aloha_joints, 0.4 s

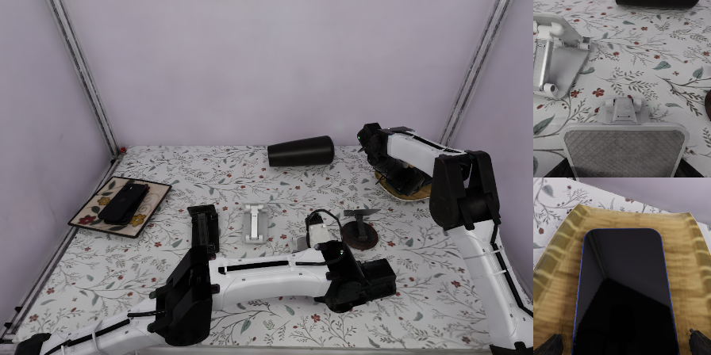R joints 14 151 133 -60 45 72, 554 -386 45, 32 -65 -69, -89 -45 1, 93. L joints -75 163 153 -77 -60 -86, 274 -80 61, 85 18 -49, 21 -98 0, 65. Camera -172 1 668, 76 3 -65, 3 -100 -1
[-1.316, 2.847, 2.669, -1.344, -1.051, -1.502, 0.69, 0.243, 2.634, 2.313, -1.042, 0.781, 1.250, 0.99]

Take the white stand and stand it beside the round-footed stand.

[-1.315, 2.812, 2.622, -1.326, -1.037, -1.506, 0.25, 0.262, 2.501, 2.339, -1.195, 0.782, 1.259, 1.00]
